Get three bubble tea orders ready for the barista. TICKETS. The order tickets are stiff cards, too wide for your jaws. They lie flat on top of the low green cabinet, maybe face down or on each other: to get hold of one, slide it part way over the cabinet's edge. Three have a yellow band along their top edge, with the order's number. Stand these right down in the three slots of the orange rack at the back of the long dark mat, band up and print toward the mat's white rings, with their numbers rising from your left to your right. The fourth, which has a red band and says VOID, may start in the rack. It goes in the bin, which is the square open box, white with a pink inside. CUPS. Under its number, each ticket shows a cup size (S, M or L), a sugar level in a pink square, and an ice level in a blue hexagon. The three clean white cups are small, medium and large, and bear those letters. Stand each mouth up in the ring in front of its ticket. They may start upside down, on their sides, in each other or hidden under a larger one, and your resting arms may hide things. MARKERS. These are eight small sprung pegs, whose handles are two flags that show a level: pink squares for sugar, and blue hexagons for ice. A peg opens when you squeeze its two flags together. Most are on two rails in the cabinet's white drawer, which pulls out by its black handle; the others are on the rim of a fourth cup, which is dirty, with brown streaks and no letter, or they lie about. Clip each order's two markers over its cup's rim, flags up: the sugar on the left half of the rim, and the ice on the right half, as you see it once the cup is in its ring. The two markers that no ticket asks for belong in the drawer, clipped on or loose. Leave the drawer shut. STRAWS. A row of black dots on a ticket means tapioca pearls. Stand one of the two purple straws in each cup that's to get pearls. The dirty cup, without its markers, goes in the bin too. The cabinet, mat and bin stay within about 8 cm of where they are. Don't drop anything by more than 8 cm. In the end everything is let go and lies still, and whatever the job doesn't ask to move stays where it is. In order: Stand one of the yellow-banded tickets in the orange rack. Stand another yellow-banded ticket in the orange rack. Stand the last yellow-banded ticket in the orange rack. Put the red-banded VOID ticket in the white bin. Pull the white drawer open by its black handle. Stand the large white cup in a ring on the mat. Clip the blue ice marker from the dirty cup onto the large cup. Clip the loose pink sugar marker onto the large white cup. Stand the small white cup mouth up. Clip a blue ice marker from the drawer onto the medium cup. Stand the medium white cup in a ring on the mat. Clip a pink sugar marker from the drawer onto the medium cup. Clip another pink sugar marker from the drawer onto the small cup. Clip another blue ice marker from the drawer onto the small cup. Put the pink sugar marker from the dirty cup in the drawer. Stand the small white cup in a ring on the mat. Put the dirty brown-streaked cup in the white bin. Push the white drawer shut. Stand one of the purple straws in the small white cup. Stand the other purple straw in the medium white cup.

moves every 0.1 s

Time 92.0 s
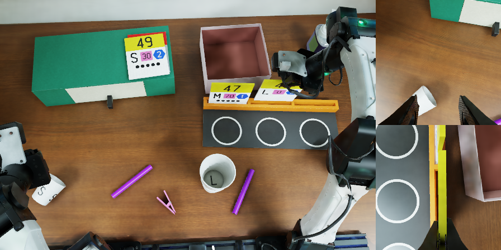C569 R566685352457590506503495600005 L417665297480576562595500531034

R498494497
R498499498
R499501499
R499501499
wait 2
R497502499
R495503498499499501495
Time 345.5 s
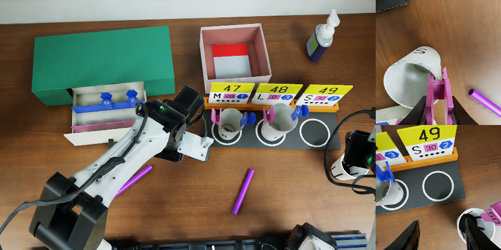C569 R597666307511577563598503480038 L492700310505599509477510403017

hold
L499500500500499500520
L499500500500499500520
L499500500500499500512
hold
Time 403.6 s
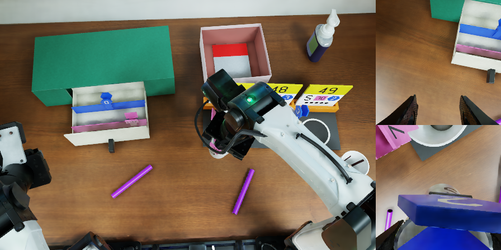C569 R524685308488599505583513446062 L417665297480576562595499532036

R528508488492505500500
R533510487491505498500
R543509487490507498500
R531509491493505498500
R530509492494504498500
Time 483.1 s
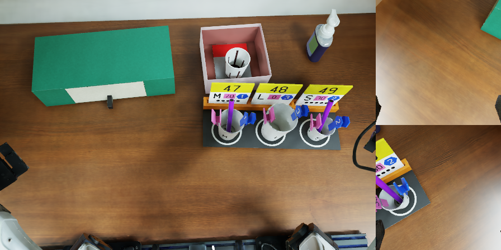C569 R617664303532577556585502448097 L396662291460576551579500562097

hold
hold
hold
hold
hold
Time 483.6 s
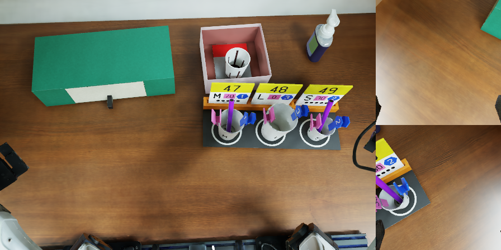C569 R617664303532577556585502448097 L396662291460576551579500562097

done
